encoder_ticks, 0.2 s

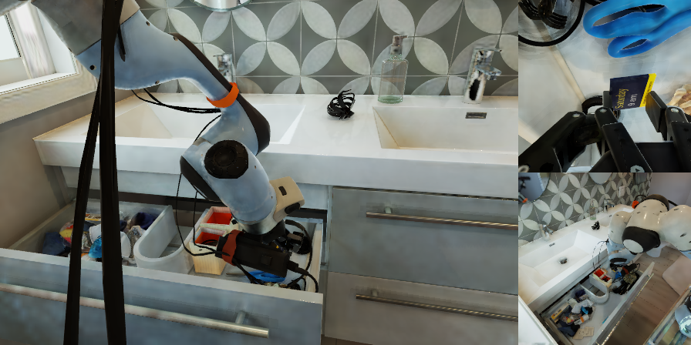R joints 32 57 -30 -111 140 163 -113, 589 -65 -223, 50 -7 -87, 8 100 -3, 38. Camera 19 -272 274, 82 36 -44, 38 -92 -5
2414,2698,1706,780,3643,3905,768,38

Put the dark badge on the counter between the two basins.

2415,2701,1705,785,3646,3906,769,0
